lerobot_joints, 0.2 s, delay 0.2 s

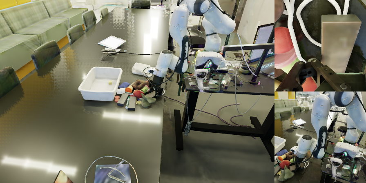R joints 39 45 -3 -132 -11 194 10, 428 333 24, 22 18 -96, -61 79 0, 67. Camera 386 1437 833, 12 -81 -58, -99 -14 0
{"j1.pos": 39.3, "j2.pos": 45.3, "j3.pos": -3.5, "j4.pos": -131.9, "j5.pos": -10.6, "j6.pos": 193.9, "j7.pos": 10.3, "grip.pos": 76}

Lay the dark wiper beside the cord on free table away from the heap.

{"j1.pos": 40.1, "j2.pos": 46.5, "j3.pos": -4.1, "j4.pos": -131.4, "j5.pos": -9.0, "j6.pos": 195.1, "j7.pos": 10.3, "grip.pos": 31}
